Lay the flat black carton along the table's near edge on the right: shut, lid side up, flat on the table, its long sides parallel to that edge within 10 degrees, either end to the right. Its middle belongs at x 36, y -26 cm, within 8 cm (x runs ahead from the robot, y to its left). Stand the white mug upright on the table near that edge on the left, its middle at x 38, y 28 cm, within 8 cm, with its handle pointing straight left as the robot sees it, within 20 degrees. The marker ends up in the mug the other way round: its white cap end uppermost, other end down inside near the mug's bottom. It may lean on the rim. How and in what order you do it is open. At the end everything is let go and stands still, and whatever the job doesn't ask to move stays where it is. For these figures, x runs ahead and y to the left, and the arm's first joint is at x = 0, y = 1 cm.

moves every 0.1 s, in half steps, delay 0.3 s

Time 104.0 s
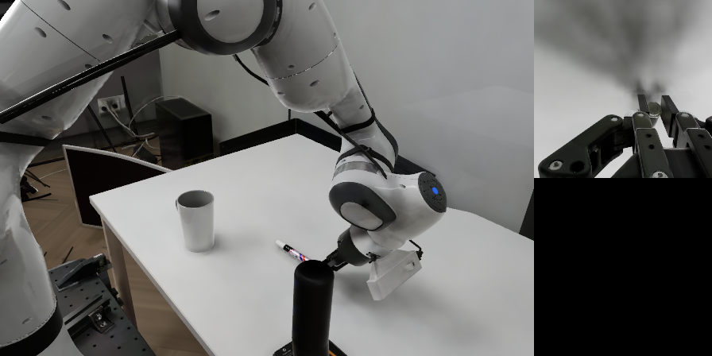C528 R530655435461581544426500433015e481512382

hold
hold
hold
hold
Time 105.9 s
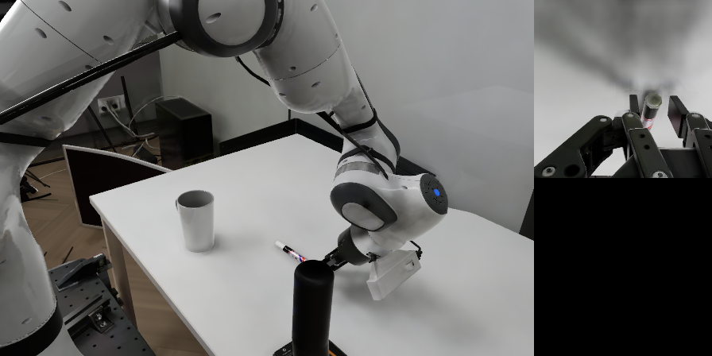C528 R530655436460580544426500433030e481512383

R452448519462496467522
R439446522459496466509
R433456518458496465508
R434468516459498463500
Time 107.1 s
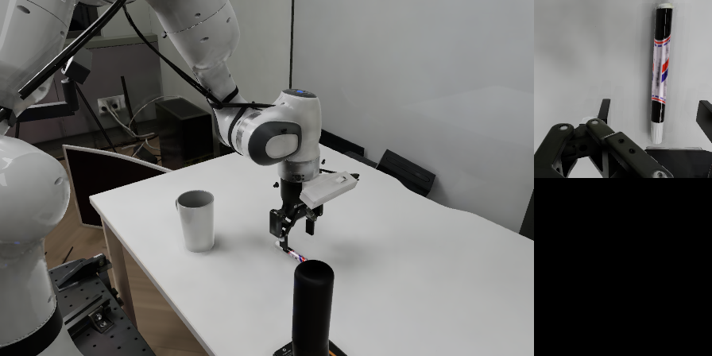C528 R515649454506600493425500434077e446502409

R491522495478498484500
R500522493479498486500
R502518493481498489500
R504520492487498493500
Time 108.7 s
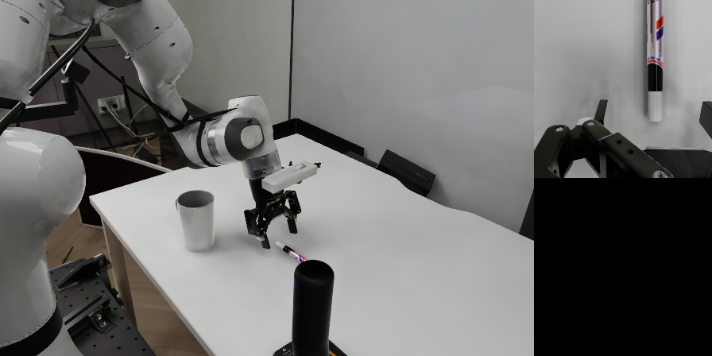C528 R509655459524594475426501433081e430511421

hold
hold
hold
R497498502
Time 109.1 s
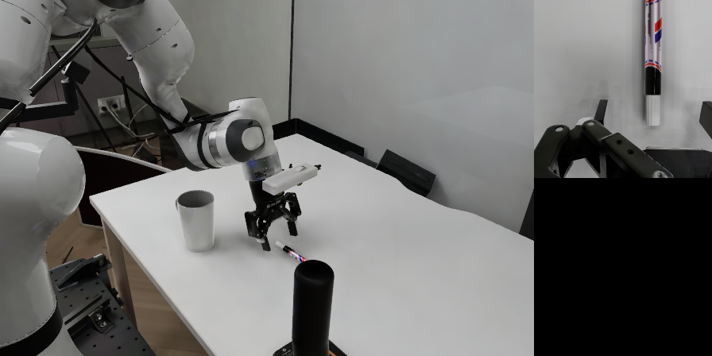C528 R509656458524594474426501433081e431512421

R497498502
hold
hold
hold
hold
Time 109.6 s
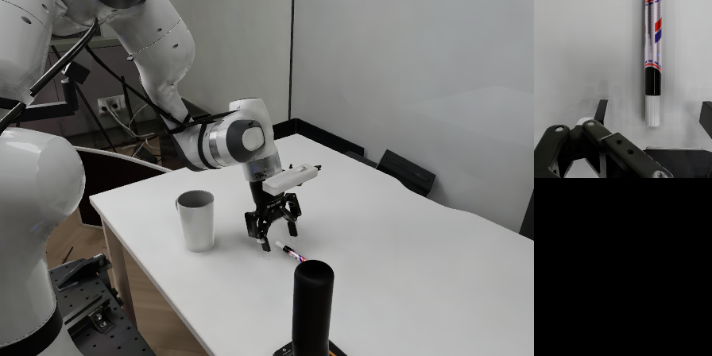C528 R509656458524594474426500433081e431512421

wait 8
R498496504500500500486
R496494508500500500486
R496494508500500500469
R496496505498500501483
R496498501498500501484
R494498499
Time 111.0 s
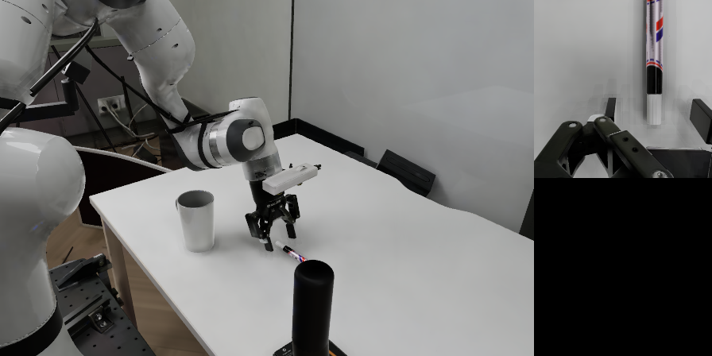C528 R509656458524594475426501433066e431511421

R494498499
R494498499
R496498498
R496498498
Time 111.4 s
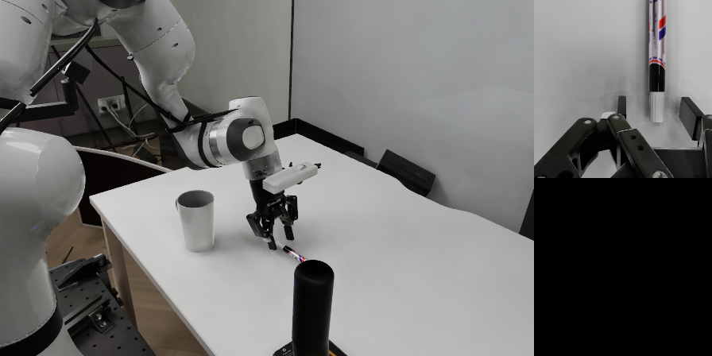C528 R509656459524594475426501433050e431511421

hold
hold
hold
R500500500500500500485
R500500500500500500485
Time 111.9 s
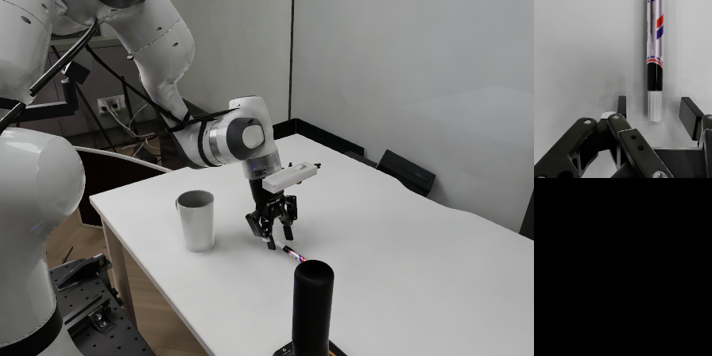C528 R509656459524594474426500433050e431511421

R500500500500500500486
hold
hold
hold
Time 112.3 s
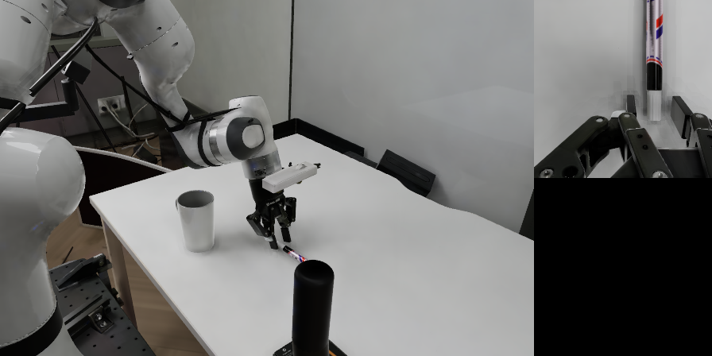C528 R509656459523594474426500433034e431511421

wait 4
R500500500500500500465
R500500500500500500465
R500500500500500500467
R500500500500500500483
R500500500500500500487
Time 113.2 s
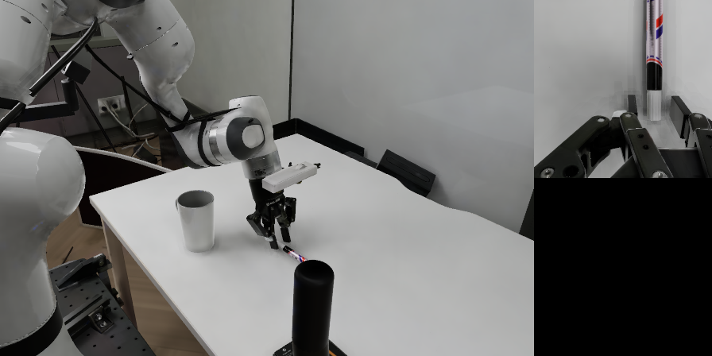C528 R509656459523594474426500433017e431511421

R500500500500500500487
R500500500500500500487
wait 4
R500476500
R500452500
R496418501509500508490
R490390497519500515490
R484374492530500525490
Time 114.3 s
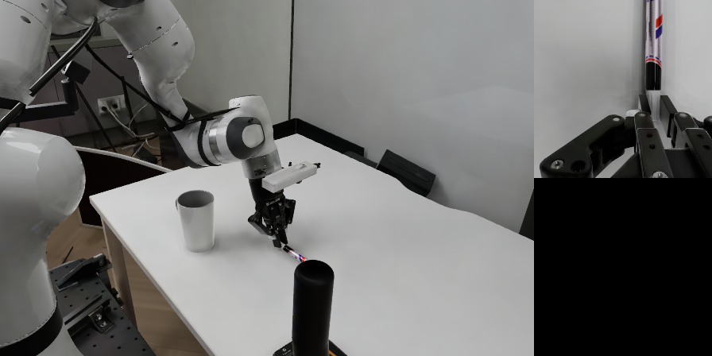C528 R509654459523594474426500433013e431509420

R477366483537500535490
R467368483541500539490
R461370485545500541490
R450376491545498539490
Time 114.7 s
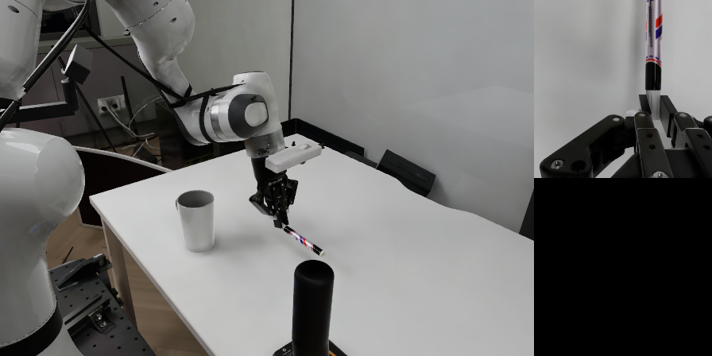C528 R509641461518596481425501434013e432501412

R442382494545498539490
R429392497544498537490
R419400497544500534490
R408412498544500534490
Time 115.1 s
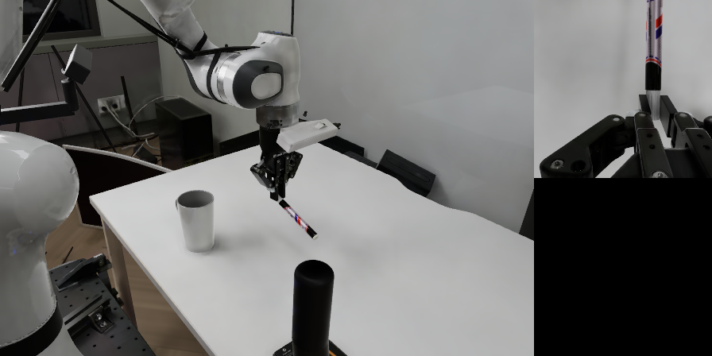C528 R504619460497600503425499434013e437485392

R399420497544502534490
R400432494542502531490
R404444493539502528490
R421458493534502522490
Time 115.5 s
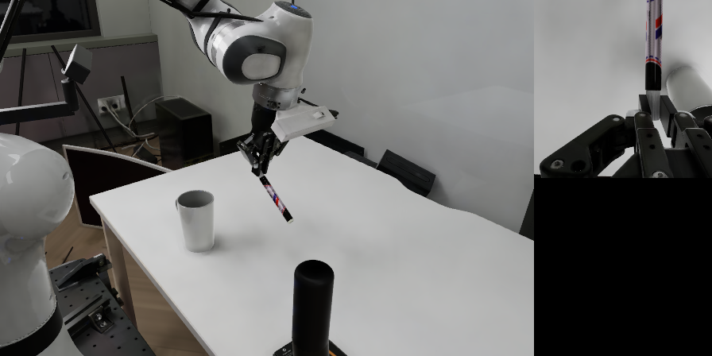C528 R494606461480596520424498434013e435478379

R430464494530502520490
R439470496528504516490
R448472497527504515490
R458476497524504512490
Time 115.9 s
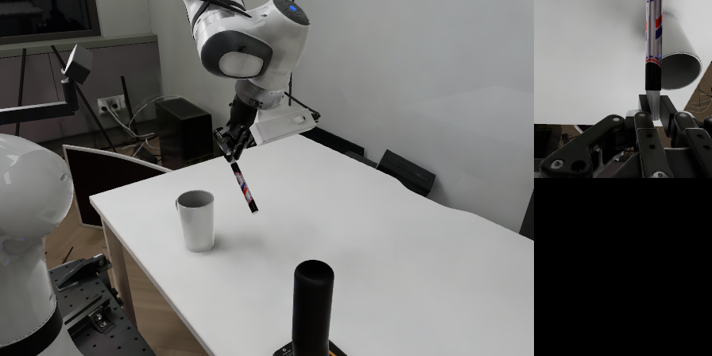C528 R479598460466587535425498434013e431475368

R469480499520504510490
R477482500518504507490
R483482501516506505490
R486484501515506506490
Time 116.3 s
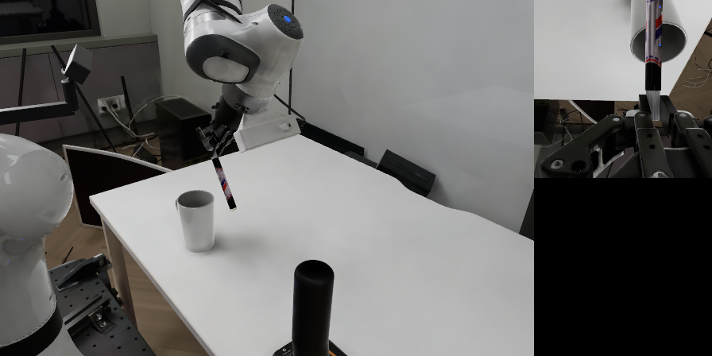C528 R470595460459580543425497434013e429474362

R487484500514506505490
R488486501514504505490
R488486501515506503490
R494488502514506502490
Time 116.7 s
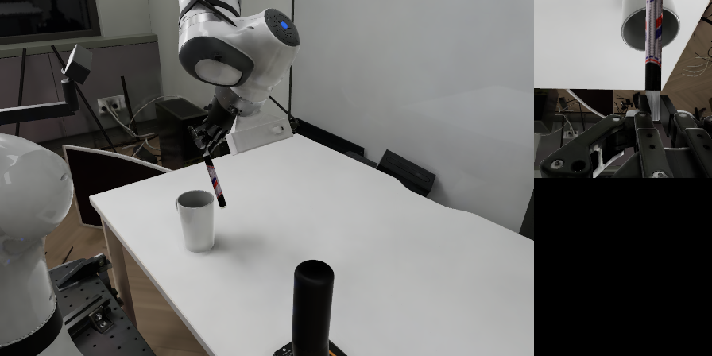C528 R466593460456577546425497434013e428473360

R498490501513506500490
R503490500510506500490
R505492504510506500490
R507492502510506500490
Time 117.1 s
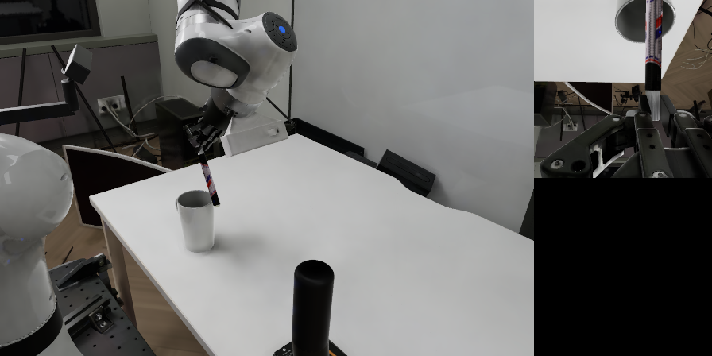C528 R464592460454574548425497434013e427473358

R508494504509506498490
R507496500506504498490
R509498498
R507498500
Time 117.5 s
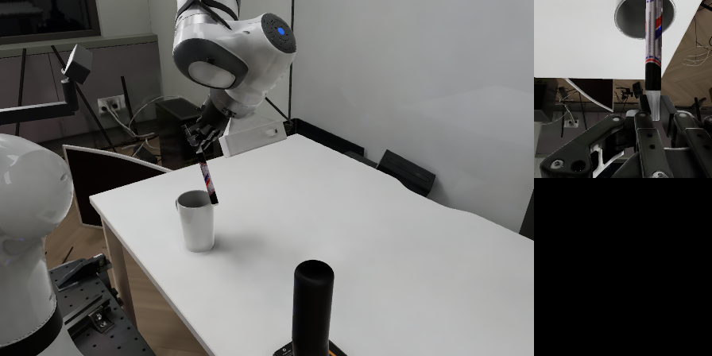C528 R464591460454573550425498434013e427473358

R504500502
hold
hold
hold
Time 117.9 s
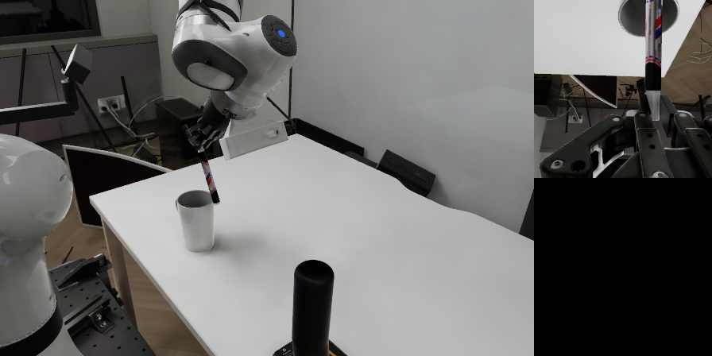C528 R465591460455572553424500435013e427473357

hold
hold
hold
R484496515504500505490
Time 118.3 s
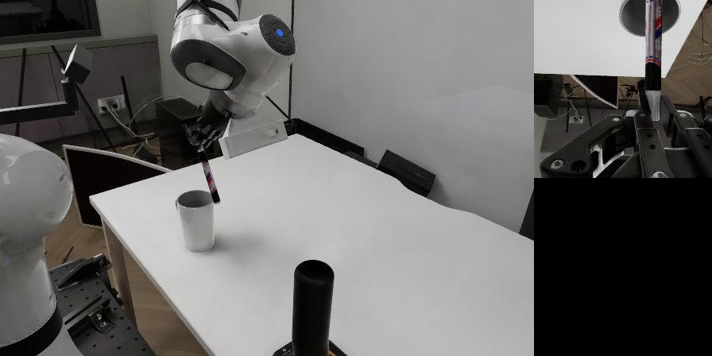C528 R464591460456573553424500435013e427473357

R468490530510500510490
R449494549514500515490
R435504560516498518490
R440512554512498516490
R464548538505498514490
R487580523500500513490
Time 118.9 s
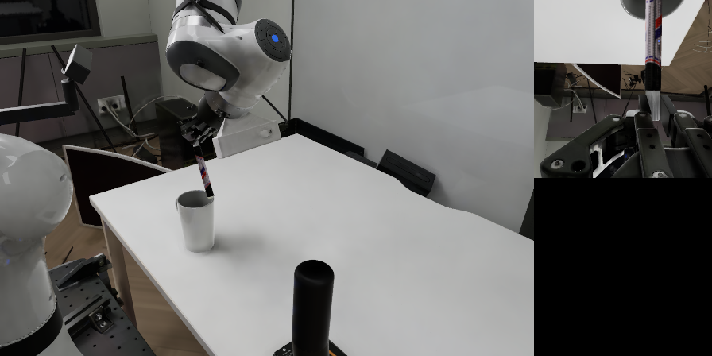C528 R460589464454567558422501437013e426473358

R503584513496500511490
R512598509494502512490
R519602508494504512490
R523586510496502511490
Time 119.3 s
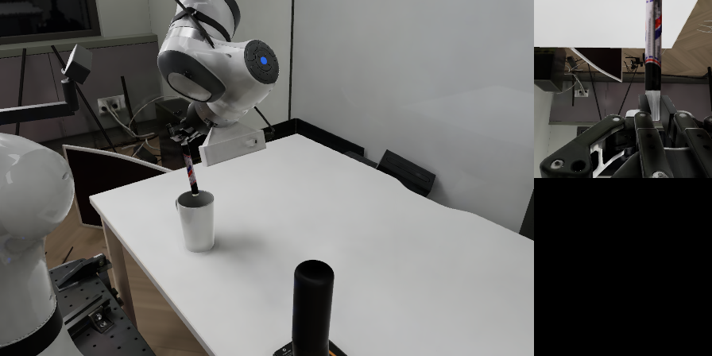C528 R454594469450561562421498438013e428474363

R527584512497502510490
R525576513499500508490
R524570514499500508490
R518554514499500506490
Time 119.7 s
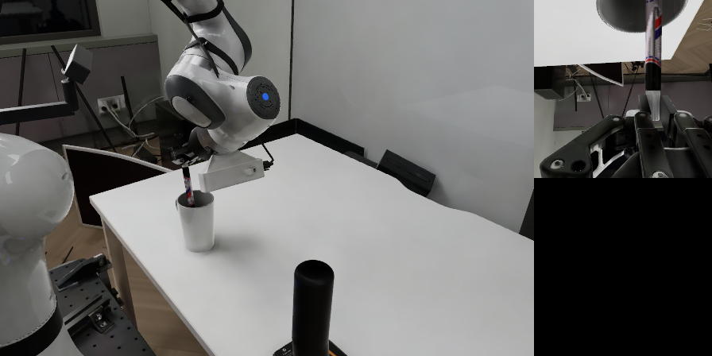C528 R454606468449560562420493441013e432476373

R517548515
R514542515
R511538514
R510532513
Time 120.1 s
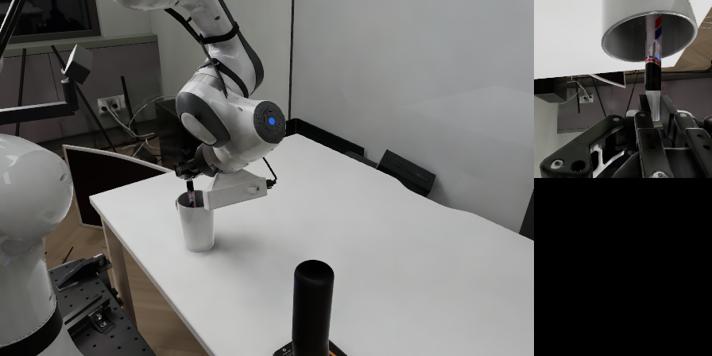C528 R456614468449559562419491442013e435479381

R510532513
R510532513
R509534511
R509536511
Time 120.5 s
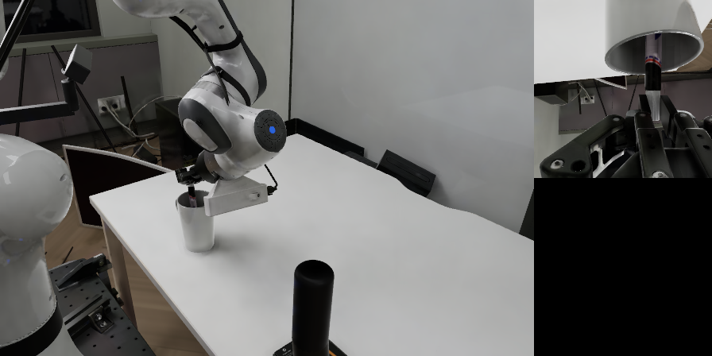C528 R456616468449559563419491443013e436481384

R509536511
R507530512
R507524512
R507520512
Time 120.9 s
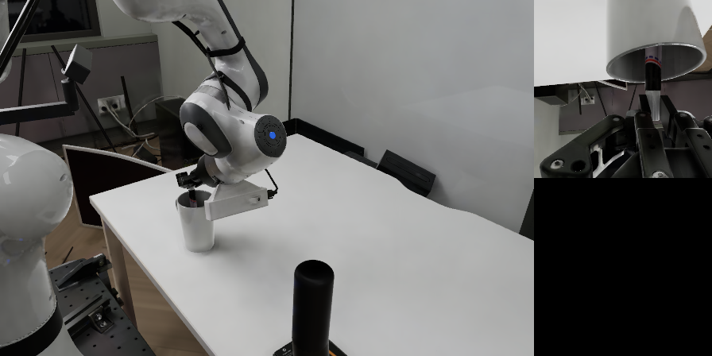C528 R456619468449559563419491443013e437482385

R507516512
R507516512
R506516511
R505516506
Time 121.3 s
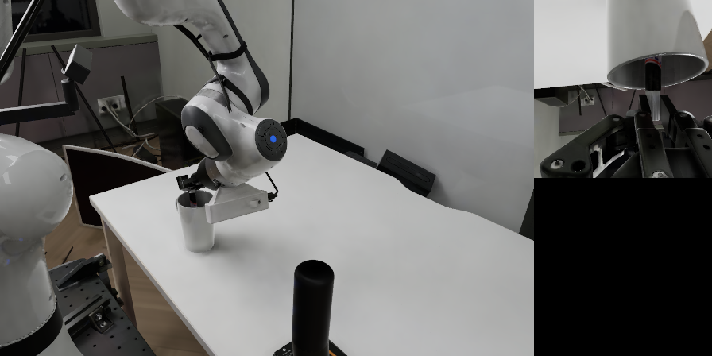C528 R457620468449559563419491443013e438483387

R502510503
hold
hold
R500492500
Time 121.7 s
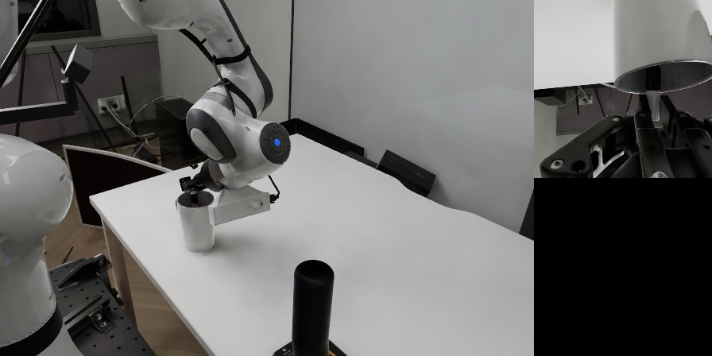C528 R457622470448559562420490441013e439484390

R499492498
R499492498
R499492498
R499492498
R499492498
R499492498
R499492498
R498494497
R499494496
R498498494
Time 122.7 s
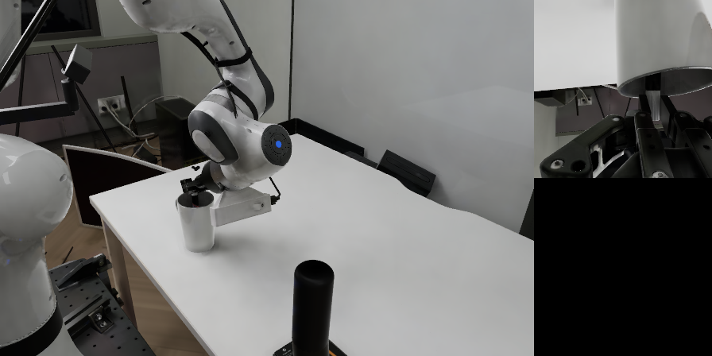C528 R458623470448559562420490441013e439485391

R498500494
R495500494
R496500495
R498500497
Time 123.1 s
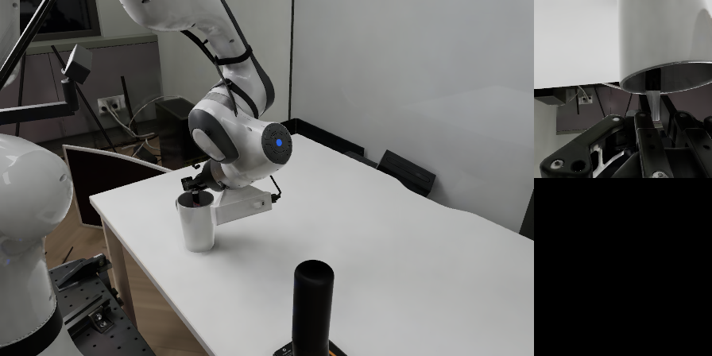C528 R458622470448558562419491441013e439484390

hold
hold
R500500500498500501519
R500500500498500501519
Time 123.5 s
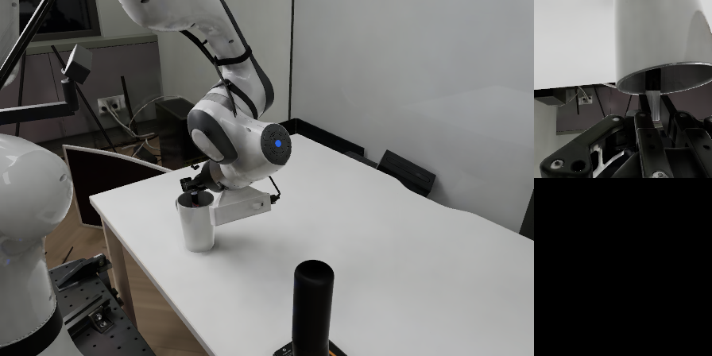C528 R457622470448558562419490442013e439484390

R500500500498500501519
R500500500498500501510
hold
hold
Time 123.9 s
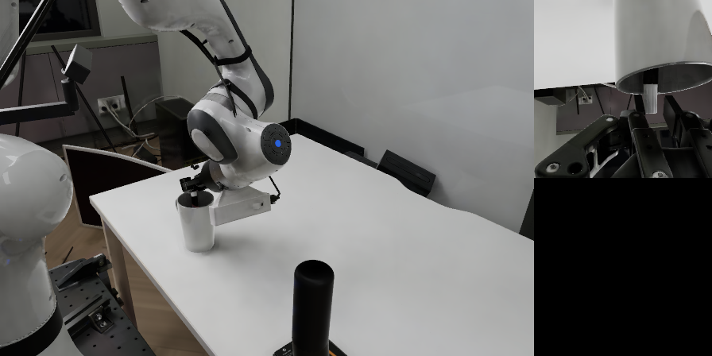C528 R457622470448558562419490442032e439484390

hold
hold
hold
hold
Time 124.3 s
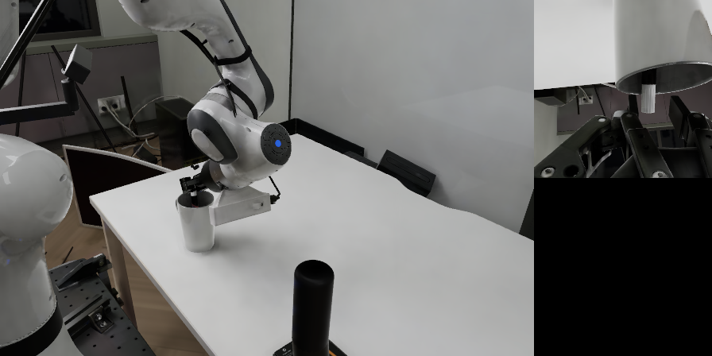C528 R457622470448558562419490442031e439484390

hold
R507488492495498494500
R513476485489496489500
R522452473480496477506
R527432466472496471506
R520410467470496465536
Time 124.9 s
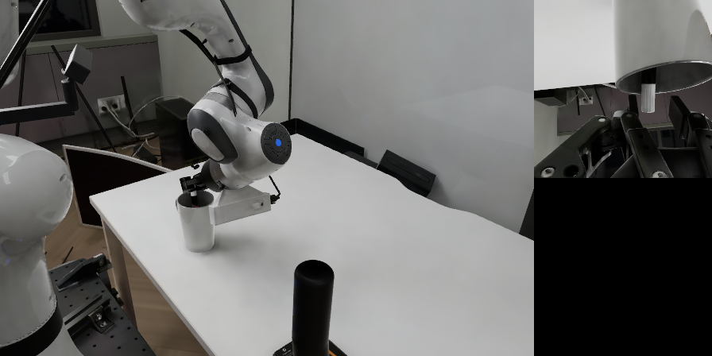C528 R458621469448559561419489442031e438483388

R512398470469496463530
R504408476474496467540
R498424481481496472533
R496458485488498481521
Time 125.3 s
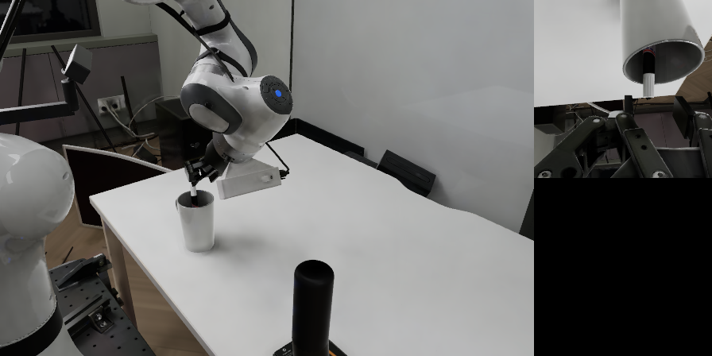C528 R464611465457577548420492441051e433477376

R495486491494498489509
R498506494495498494500
R500514497496498495500
R502512499496498495500
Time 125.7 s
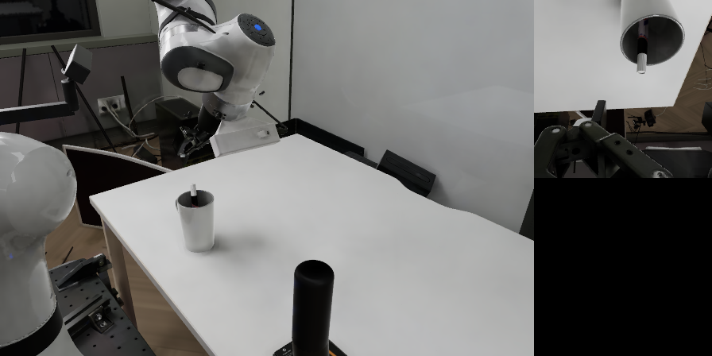C528 R464600463464584542419495441084e428473364

R501510502496498495500
R501510504
R501508504
R502508503
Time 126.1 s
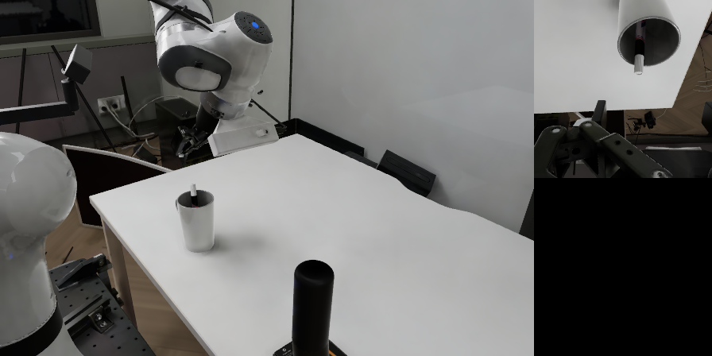C528 R464600462465584541420495441084e427473363

R503508500
R504506499
R503506500
R504504502
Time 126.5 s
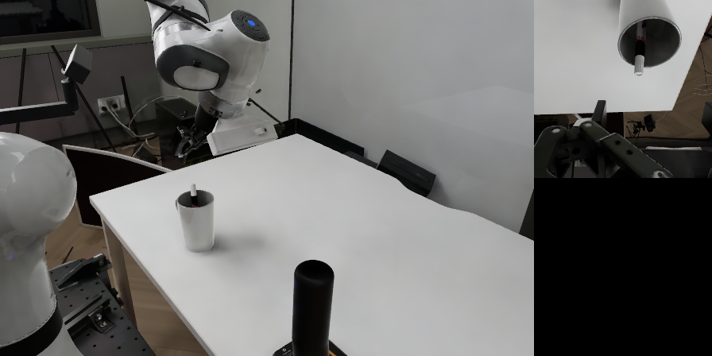C528 R463601462466585540420496440084e427473363

R504500502
R502498503
R504496505
R504496505
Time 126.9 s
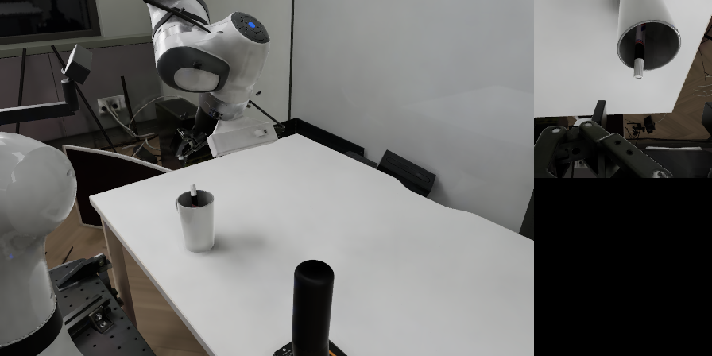C528 R463602462466585539420496440084e427473363

R504496505
R502498503
hold
hold
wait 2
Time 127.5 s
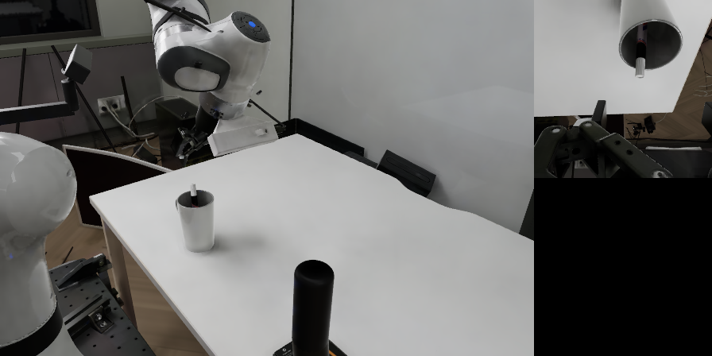C528 R464601462466585540420496440084e427473364

hold
hold
hold
hold
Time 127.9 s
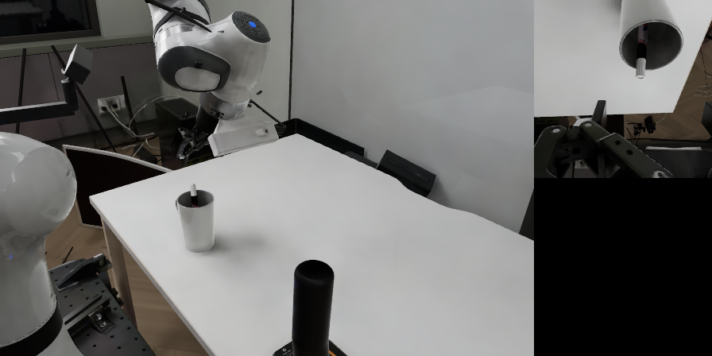C528 R464601462466585540420496440084e427473364

hold
hold
hold
hold
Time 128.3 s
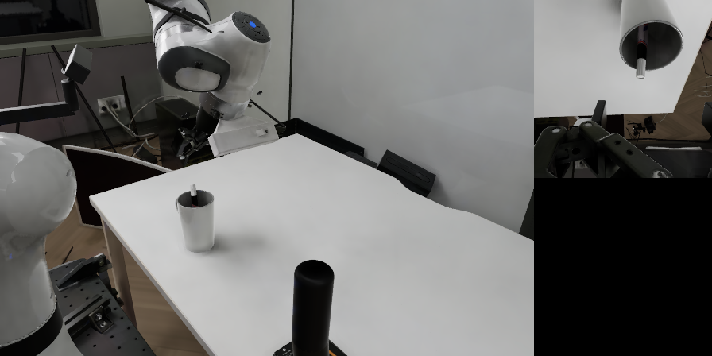C528 R464602462466585540420496440084e427473364

hold
hold
hold
hold
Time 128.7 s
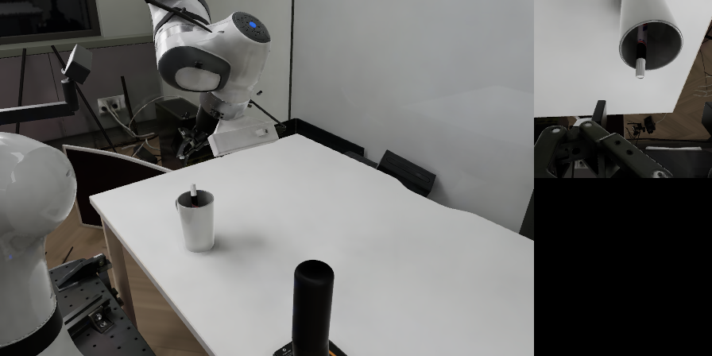C528 R464602462466585540420496440084e427473364

done
